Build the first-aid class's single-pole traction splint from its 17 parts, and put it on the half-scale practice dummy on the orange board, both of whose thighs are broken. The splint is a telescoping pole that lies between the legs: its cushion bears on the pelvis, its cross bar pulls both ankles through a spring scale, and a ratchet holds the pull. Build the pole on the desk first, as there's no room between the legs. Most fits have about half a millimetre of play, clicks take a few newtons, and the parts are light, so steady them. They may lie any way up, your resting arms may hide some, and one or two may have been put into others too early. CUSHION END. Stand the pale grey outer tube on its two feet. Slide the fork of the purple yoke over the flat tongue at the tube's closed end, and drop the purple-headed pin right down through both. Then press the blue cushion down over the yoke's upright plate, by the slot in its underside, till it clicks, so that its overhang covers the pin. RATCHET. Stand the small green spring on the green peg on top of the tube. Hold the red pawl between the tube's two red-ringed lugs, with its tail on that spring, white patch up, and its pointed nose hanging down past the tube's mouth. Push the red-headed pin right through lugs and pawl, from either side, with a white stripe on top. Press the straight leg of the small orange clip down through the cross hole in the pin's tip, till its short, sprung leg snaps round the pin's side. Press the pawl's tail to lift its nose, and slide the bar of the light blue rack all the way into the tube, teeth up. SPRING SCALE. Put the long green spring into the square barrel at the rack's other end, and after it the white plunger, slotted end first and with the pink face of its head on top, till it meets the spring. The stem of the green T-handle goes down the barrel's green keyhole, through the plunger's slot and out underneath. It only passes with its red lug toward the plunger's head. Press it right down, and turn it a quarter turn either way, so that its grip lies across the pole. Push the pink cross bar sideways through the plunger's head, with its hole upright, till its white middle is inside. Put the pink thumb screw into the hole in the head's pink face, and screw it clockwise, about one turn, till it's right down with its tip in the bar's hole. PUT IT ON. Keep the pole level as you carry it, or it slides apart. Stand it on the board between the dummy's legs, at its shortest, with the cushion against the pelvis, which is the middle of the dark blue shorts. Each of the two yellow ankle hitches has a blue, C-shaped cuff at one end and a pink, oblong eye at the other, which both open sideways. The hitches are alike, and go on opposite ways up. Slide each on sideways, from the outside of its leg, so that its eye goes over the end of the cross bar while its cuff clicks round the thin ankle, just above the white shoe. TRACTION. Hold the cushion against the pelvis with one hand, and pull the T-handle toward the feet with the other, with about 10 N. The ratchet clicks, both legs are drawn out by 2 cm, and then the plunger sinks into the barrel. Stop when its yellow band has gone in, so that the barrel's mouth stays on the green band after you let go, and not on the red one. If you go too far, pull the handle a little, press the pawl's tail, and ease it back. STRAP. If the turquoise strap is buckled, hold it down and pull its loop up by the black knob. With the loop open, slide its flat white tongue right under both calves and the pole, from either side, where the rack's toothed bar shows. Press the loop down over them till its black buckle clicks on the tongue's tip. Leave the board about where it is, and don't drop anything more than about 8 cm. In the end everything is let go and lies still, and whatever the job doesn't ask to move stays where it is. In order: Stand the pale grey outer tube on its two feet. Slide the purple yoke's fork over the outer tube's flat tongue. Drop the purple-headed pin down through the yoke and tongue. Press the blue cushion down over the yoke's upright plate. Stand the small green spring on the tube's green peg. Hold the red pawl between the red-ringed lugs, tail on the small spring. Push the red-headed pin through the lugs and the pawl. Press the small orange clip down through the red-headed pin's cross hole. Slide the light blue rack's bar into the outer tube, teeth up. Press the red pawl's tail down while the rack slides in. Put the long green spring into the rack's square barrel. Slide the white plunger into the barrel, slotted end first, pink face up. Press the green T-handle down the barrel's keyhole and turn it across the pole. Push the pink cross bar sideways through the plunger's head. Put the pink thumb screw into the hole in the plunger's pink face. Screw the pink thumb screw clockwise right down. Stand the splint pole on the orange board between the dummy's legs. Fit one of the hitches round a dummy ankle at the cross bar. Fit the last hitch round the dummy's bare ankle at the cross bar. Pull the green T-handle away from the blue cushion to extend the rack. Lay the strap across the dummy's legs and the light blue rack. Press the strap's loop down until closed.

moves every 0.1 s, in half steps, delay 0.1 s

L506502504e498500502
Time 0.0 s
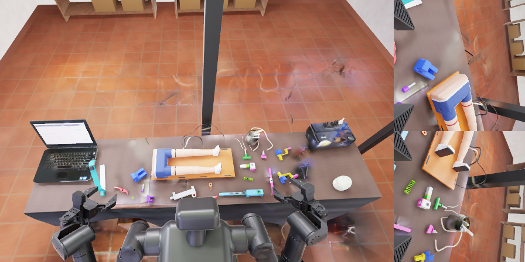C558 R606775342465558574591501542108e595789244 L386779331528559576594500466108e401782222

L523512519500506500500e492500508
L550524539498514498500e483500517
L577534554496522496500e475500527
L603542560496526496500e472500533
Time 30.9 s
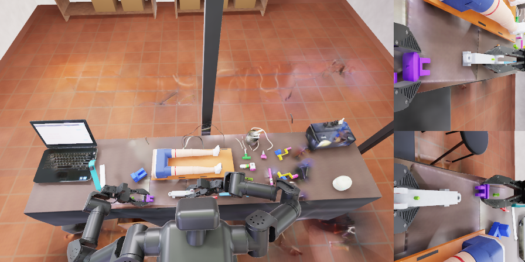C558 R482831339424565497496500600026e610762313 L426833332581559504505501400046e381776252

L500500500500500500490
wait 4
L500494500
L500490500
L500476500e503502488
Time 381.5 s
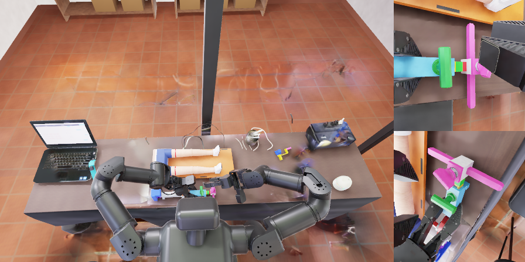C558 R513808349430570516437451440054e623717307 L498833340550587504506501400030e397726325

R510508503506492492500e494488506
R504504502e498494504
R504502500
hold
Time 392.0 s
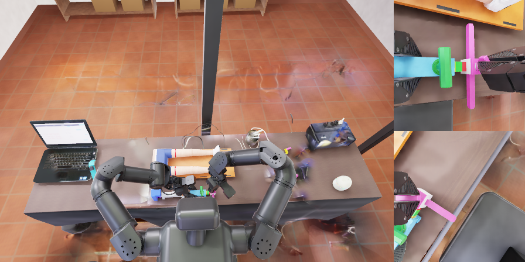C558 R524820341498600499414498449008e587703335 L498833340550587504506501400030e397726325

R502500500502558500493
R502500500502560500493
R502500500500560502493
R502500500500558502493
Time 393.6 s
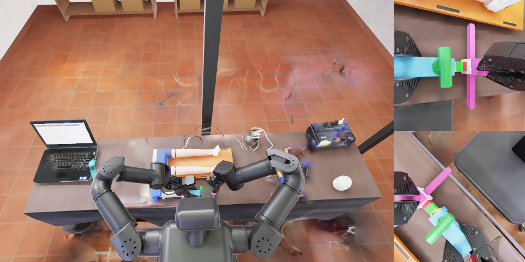C558 R523820341499600502423498564008e596708331 L498833340550587504506501400030e397726325

R500500500500500500540
R500500500500500500534
R500500500500500500516
R500500500500500500505
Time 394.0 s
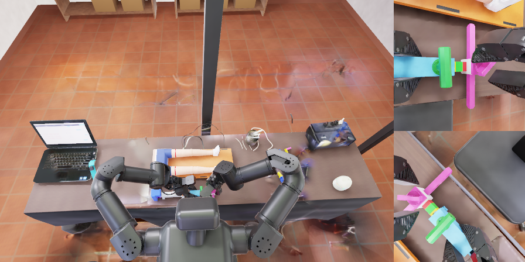C558 R523820341499600502424498564046e597708331 L498833340550587504506501400030e397726325

hold
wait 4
R500500500500454500500
R500500500500410500500
R512502505500396496500
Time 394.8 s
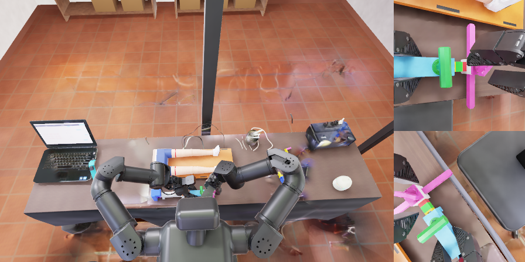C558 R522820340497600501407497536047e596707331 L498833340550587504506501400030e397726325

R512502507502396496500
R508502508502396498500
R506502508500396498500
R502500508500396498500
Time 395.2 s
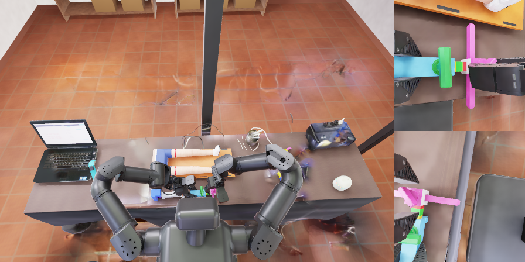C558 R524820341498600499408497460047e590704333 L498833340550587504506501400030e397726325

R500500506500394500500
R498500504500394500500
R496498502502396500500e455504518
R494498498500394500500e469508512
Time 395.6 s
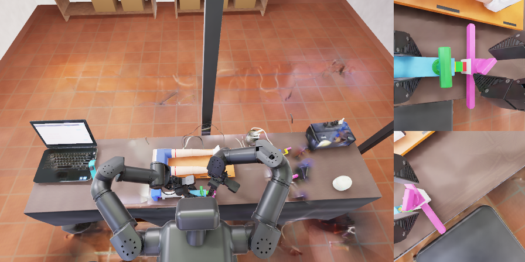C558 R525821342498600498463498407047e581704337 L498833340550587504506501400030e397726325

R496498494500404498500
R494498494500436498500
R494500492500440500500
R500500496500450500500
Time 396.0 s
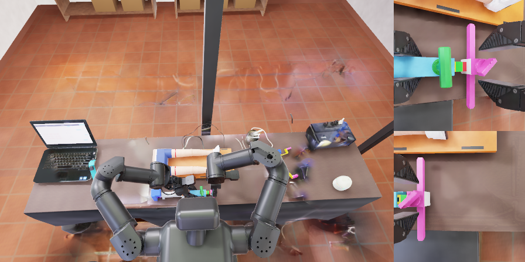C558 R524820343500600498518499402047e578705338 L498833340550587504506501400030e397726325

R502500492498440500500
R504498498500450498500
R510500495500432498500
R506500498500406498500
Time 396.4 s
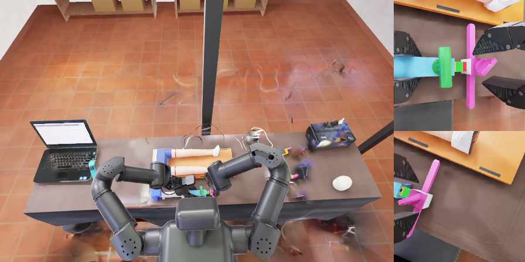C558 R522820343499600498556499417047e580701337 L498833340550587504506501400030e397726325

R516500495500438496460
R518500497500484496460
R506500500500500498462
R504500502500500498481
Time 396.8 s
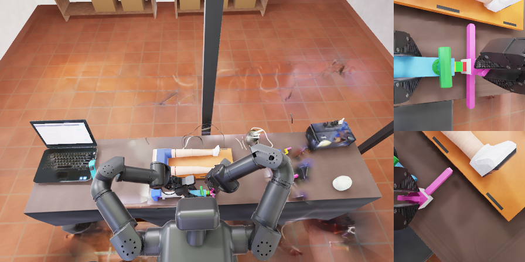C558 R524820342501600498576498435008e580696335 L498833340550587504506501400030e397726325

R502500502500500498493
R502500502500500500493
R502500502500500500493
hold
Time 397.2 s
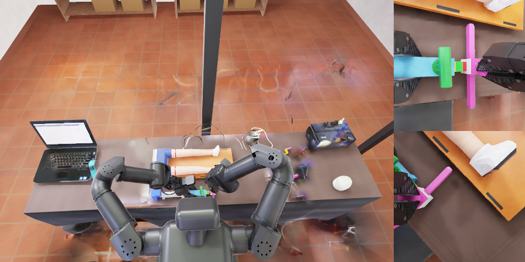C558 R524820342501600498576498436008e580697335 L498833340550587504506501400030e398726325

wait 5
R502500500502524500493
R502500500502548500493
R500502500500556500493
R498502500498556500493
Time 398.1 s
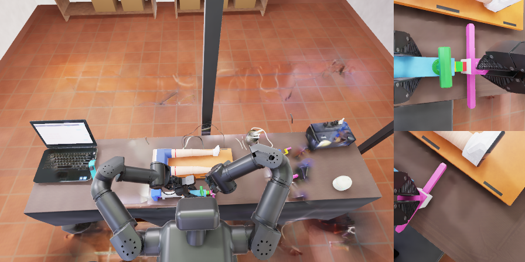C558 R524820342501600498556498417008e580700336 L498833340550586504506501400030e398726325

R498502500498558500493
R498502500500558500493
R498502500500556500493
R498502500498556500493
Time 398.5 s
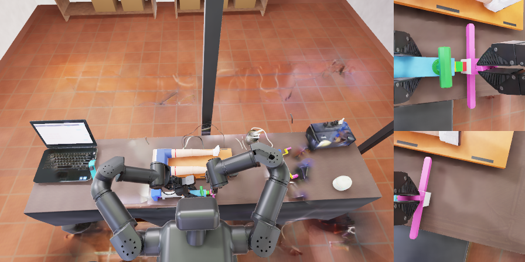C558 R524820342500600498518498402008e580708339 L498833340550586504506501400030e398726325

R498502500498558502493
R498502500500558502493
R500502500500558500493e502480494
R500502502500558500493e502472492
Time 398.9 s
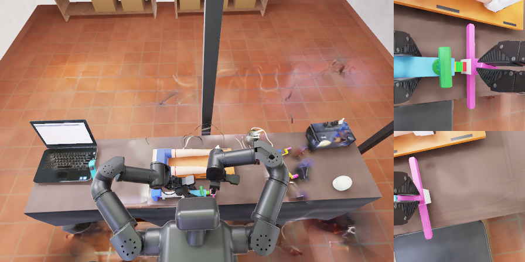C558 R524821342499600498476498403008e581710339 L498833340550587504506501400030e398726325

R500500502500558500493
R500500502500558500493
R500502502500558500493
R500502502500556500493
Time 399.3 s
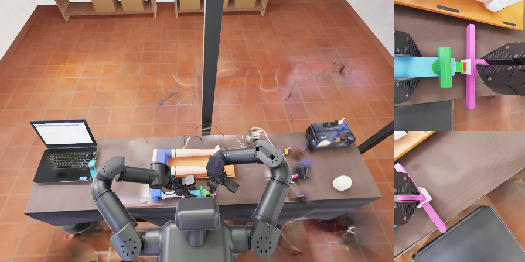C558 R524821342499600498438498421008e584706337 L498833340550587504506501400030e398726325

R502500500500556500493
R502500500500558502493
R500500500502558500493
R500500500502556500493e527494485
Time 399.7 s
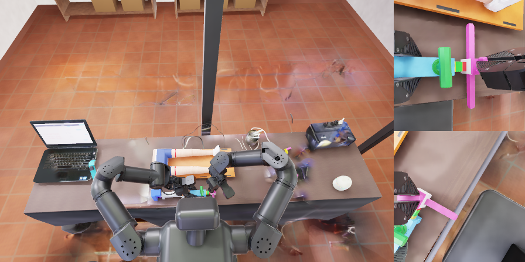C558 R524821341498600499412498453008e590706335 L498833340550587504506501400030e398726325

R500500498500556500493e525496485
R502500500500558500493
R502500498500558500493
R500500498500556500493
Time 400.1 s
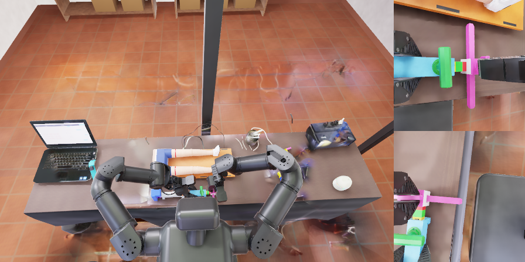C558 R523821341498600500400498493008e595707332 L498833340550587504506501400030e398726325

R500500498500556500493
R500502498500556500493
R500502496500556500493
R500502496500558500493
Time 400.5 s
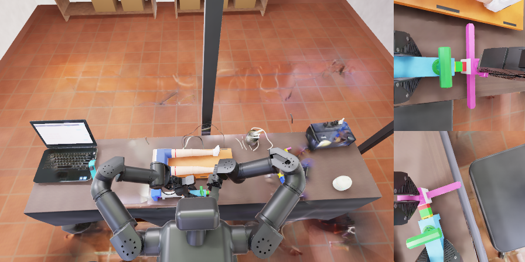C558 R523821342499600501406498534008e598708331 L498833340550587504506501400030e397726325

R500500500500500500493
R500500500500500500493
R502500498498514500493
R502500498500508500493
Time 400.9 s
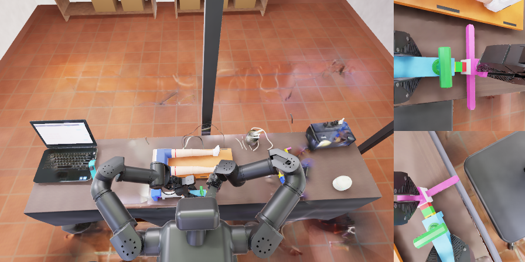C558 R523821342499600501410498543008e598709331 L498833340550587504506501400030e397726325

hold
hold
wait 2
R500500500500502500514
R500500500500502500512
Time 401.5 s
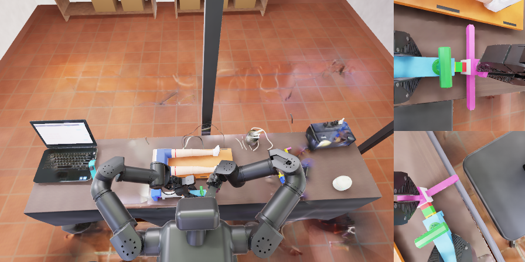C558 R523821342498600501410498543009e599710330 L498833340550587504506501400030e397726325

R500500498500500500510
hold
hold
hold
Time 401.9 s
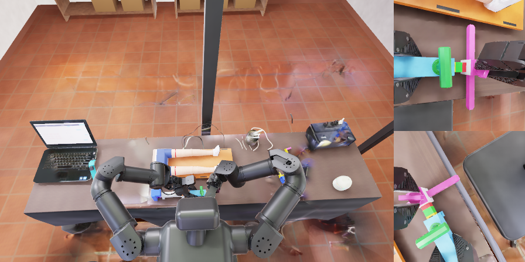C558 R523821341498600501410498544019e599709330 L498833340550587504506501400030e397726325

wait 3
R500486500
R500472500
R498450502
R498436504
R496422506502500500536
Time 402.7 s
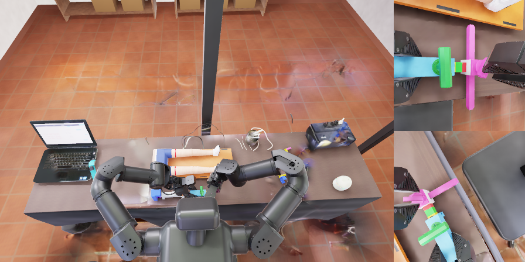C558 R524813341499600501410499543019e601706328 L498833340550587504506501400030e397726325

R498416506502500500536
R496448506502500502528
R498482508502502502511
hold
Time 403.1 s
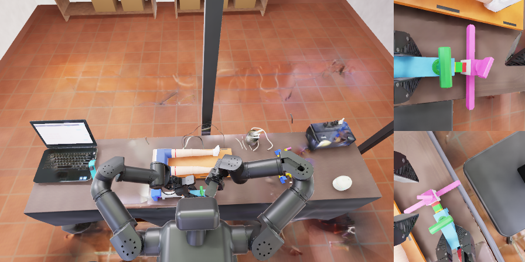C558 R523803341499600501410498543053e603702324 L498833340550587504506501400030e397726325

hold
hold
R513506511494516502500e510510495
R548524533476552505500e537534482
R594548547455592510500e564562463
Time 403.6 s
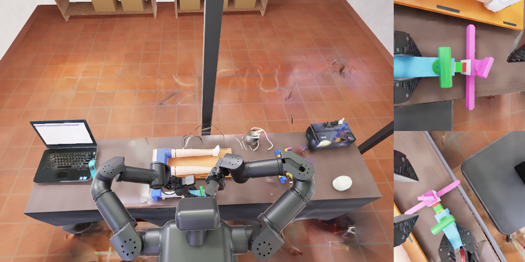C558 R527804344497600494418500557054e607706322 L498833340550587504506501400030e397726325

R624566543445612511500e575578448
R625570523447604511500e567572444
R590552507464570508500e542550458
R542526500484530501500e517522481
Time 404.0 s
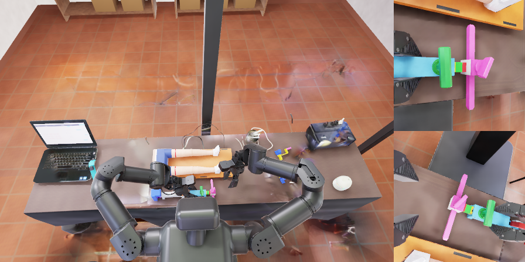C558 R548815350476592470470523593054e618717314 L498833340550587504506501400030e397726325

R510506499496506500500
hold
hold
hold
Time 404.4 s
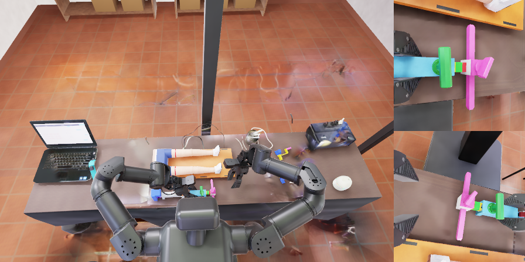C558 R549816350475592469472524593054e619719312 L498833340550587504506501400030e397726325

hold
R507502512500508500500e500500500
R528508546502528498500e504500496
R563516586504556494500e509502488
R606522614507580490500e511504483
R652526622509594488500e515504479
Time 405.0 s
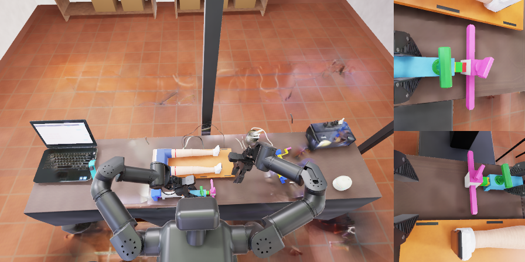C558 R560819365469593482508522597054e621719310 L498833340550587504506501400030e397726325

R694526609507602484500e515504475
R724524578503604480500e515506475
R730520541499600478500e513506477
R714516504495590480500e511506481
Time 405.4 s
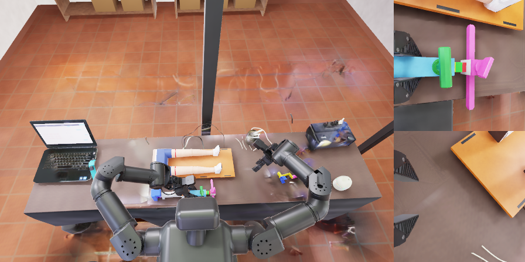C558 R603824383478597505573513567054e623720306 L498833340550587504506501400030e397726325

R682510476493576484500e509506482
R636506465493558488500e507506486
R582502474494534494500e504504492
R531500490498512498500e500502498
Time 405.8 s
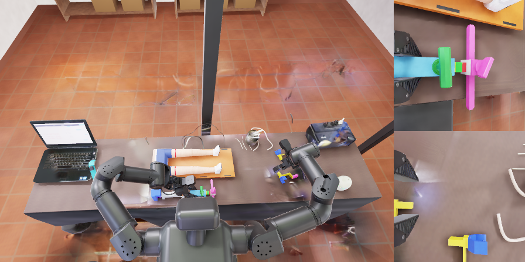C558 R632826378490599507595508531054e625721303 L498833340550587504506501400030e397726325

R506500496
hold
hold
hold
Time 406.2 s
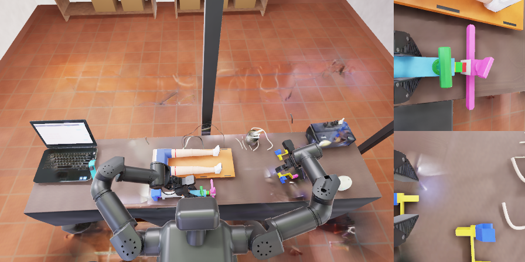C558 R633826378490599508595508530054e625721303 L498833340550587504506501400030e397725325

L500476500
L500454500
L506424506
L509406511
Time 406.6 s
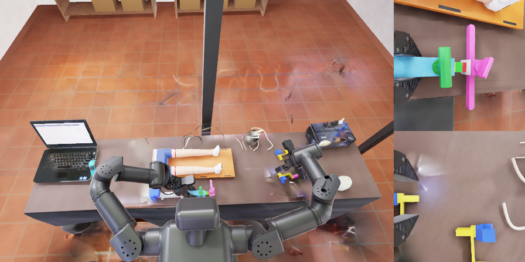C558 R633826378490599507595508530054e625721303 L496827339549587503507499400030e396721323

L509400511
L510402509
L510404509
L508402508
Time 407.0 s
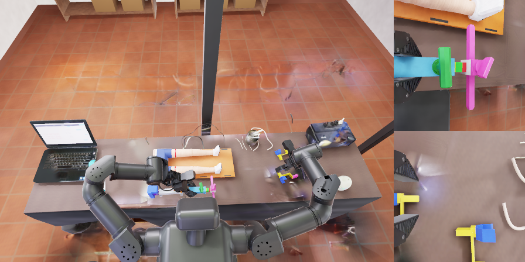C558 R633826378490599507595508530054e625721302 L497810339549587502507499400030e394711319

L507402510
L507402510
L507402510
L507402510
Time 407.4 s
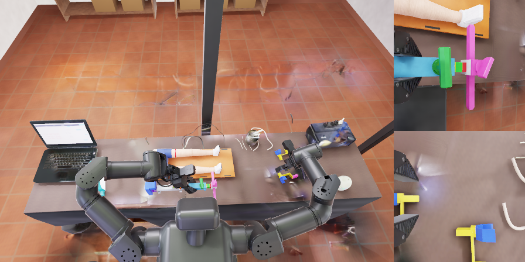C558 R633826378490599507595508530054e625721302 L497793339549587502506499400030e393702313

L507400510
L507400512504500496490
L507436512504500496490
L507470512506500496490
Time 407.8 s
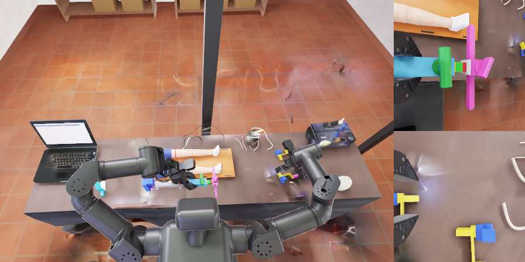C558 R633826378490599507595508530054e625721302 L497777340549587503506500400030e392696308

L504490504
L504490504
L506490506
L506490506
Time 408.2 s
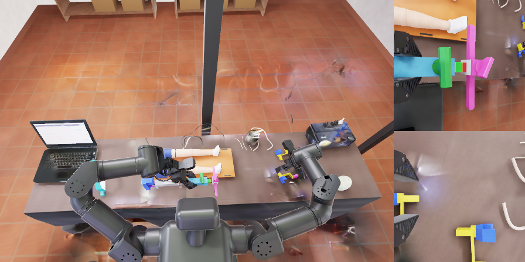C558 R633826378490599507595508530054e625721302 L497777340549587503506500400030e392695308

L506490504
L504494504
L502496502
hold
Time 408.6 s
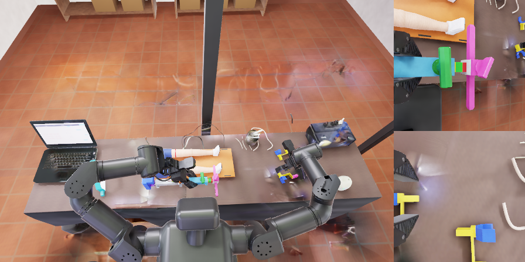C558 R633826378490599507595508530054e625721302 L498776340550587504506501400030e392695308

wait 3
L502500508e504500506
L508504529502502500490e513506519
L519508553504504500490e524518537
L530514576504506500490e535530554
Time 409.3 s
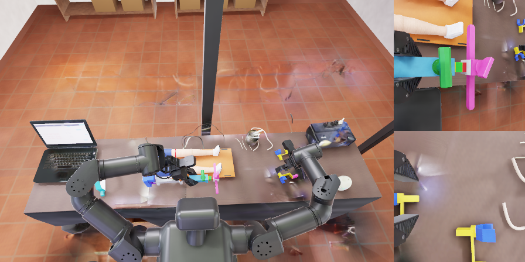C558 R633826378490599507595508530054e625721302 L499776346550586505504504400030e395697312

L539522594504506500490e546542567
L546532603504504500490e554558573
L550542605502504498490e560572573
L554552603e564584568
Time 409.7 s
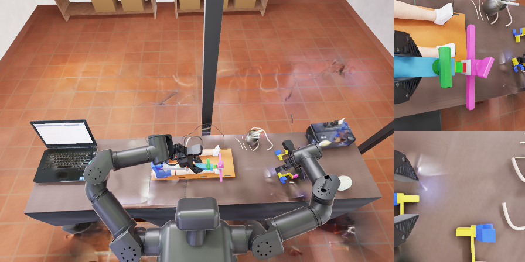C558 R633826378490599507595508530054e625721302 L508782367550586507500509400030e405707324

L553564597e567592562
L548574583492496498490e565598550
L538580568490494497490e562598537
L529582552488492497490e555590525
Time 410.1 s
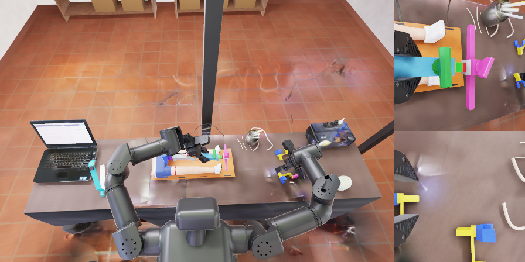C558 R633826378490599507595508530054e625721302 L517795386551586506501507400030e417724334

L524576533488492499490e547576515
L515562519490494499490e538560508
L512538507492496500490e522536503
L506516500e510516501
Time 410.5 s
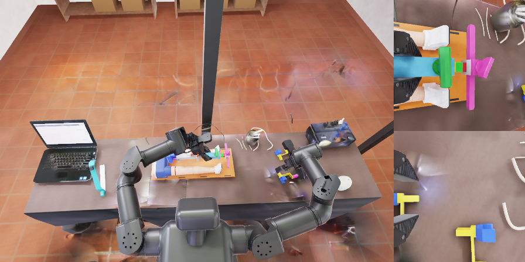C558 R633826378490599507595508530054e625721302 L520807392551586504506501400030e424736337

L504502496
L502500496
L502502496
L502502496
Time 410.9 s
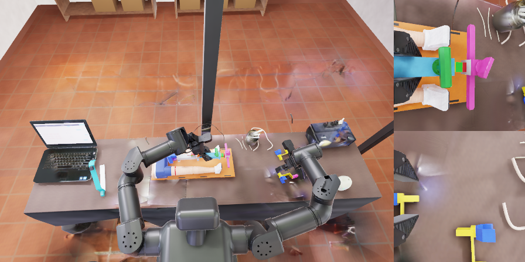C558 R633826378490599507595508530054e625721302 L520808392551586503506500400030e425738337

L502502494
L500502496
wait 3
L500512500
L500524500502500500490
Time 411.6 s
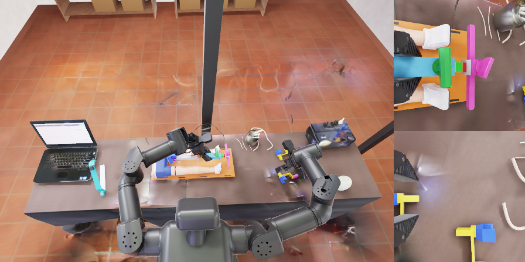C558 R633826378490599507595508530054e625721302 L520808392551586503506500400030e425738337

L500532500
L498532500502500502490
L498528500
L500524502
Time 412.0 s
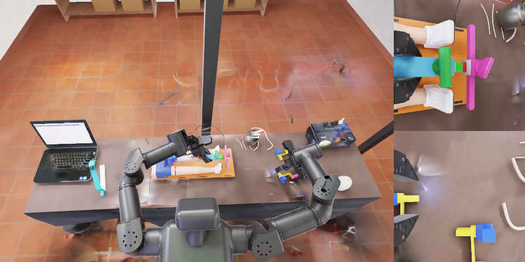C558 R633826378490599507595508530054e625721302 L520814391550587504506501400030e426741337

L500522502502500502490
L498522502
L500520500
L500518500
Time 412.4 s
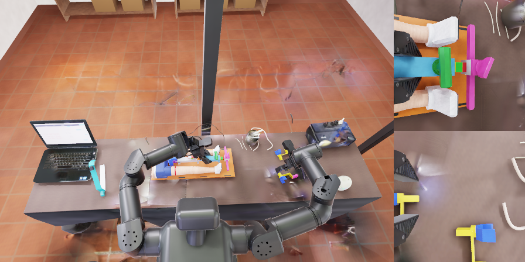C558 R633826378490599507595508530054e625721302 L520818391549587504505502400030e426742337

L500516502
L500514502
L500514502
L500512502
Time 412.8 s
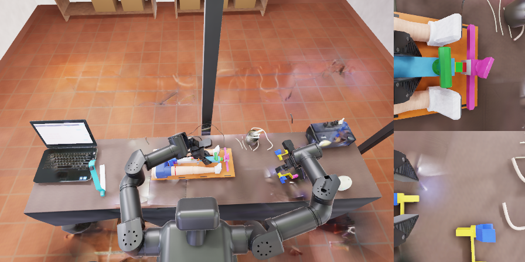C558 R633826378490599507595508530054e625721302 L520820391549587504505502400030e426744337

L498512502
L498510502
L500510502
L500510504
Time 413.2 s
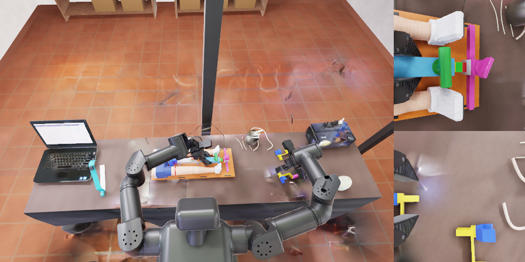C558 R633826378490599507595508530054e625721302 L520822391549587504505502400030e427745336

L500508502
L500508502
L500508502
L498508502
